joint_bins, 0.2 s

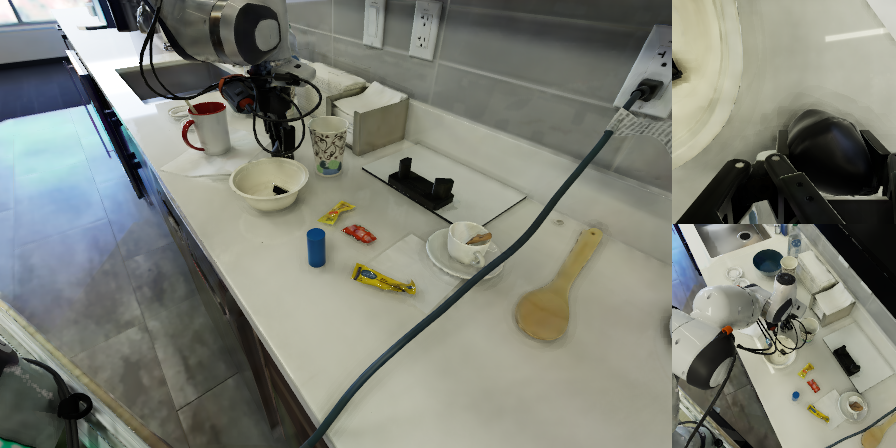R joints 4 29 2 -113 -3 142 39, 615 72 24, 0 0 -100, 50 87 0, 50. Camera 80 -399 393, 66 40 -64, 51 -86 0

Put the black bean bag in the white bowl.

128 129 128 130 128 124 128 30
